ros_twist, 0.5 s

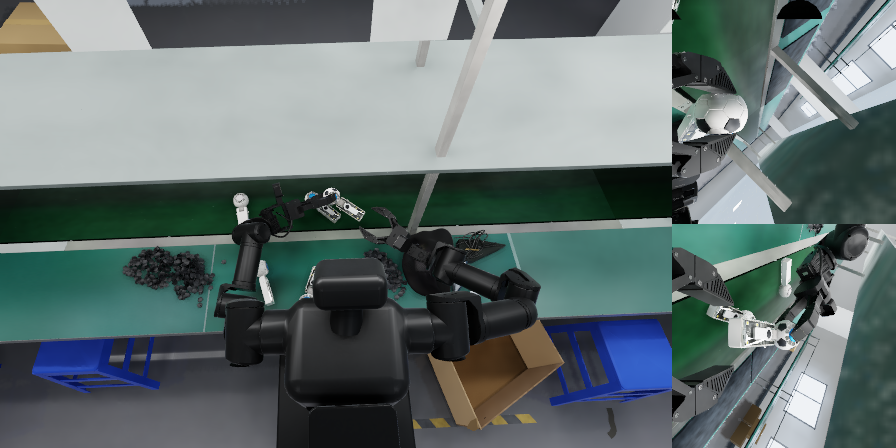R 470 -102 140, 66 73 -16, 71 -55 43, 78. L 542 29 187, 37 -93 -1, -63 -26 73, 52. Camera -144 21 1290, 46 -1 -89, -2 -100 -1

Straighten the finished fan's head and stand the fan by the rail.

right_twist: {linear: {x: -0.004, y: 0.184, z: 0.014}, angular: {x: -0.14, y: 0.48, z: 0.55}}
right_gripper: {position: 0.079}
left_twist: {linear: {x: 0.082, y: 0.235, z: 0.024}, angular: {x: 0.48, y: -0.66, z: 0.23}}
left_gripper: {position: 0.011}
